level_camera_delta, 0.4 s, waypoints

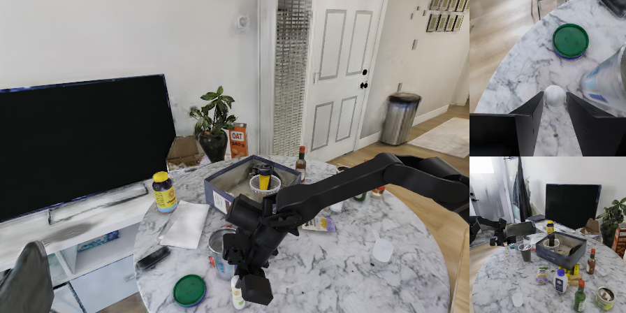R -14 509 366, -47 88 -3, -7 0 100, 24. Camera 604, -2 44 90, 100 5 0

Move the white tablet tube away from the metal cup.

R501492501500500499476
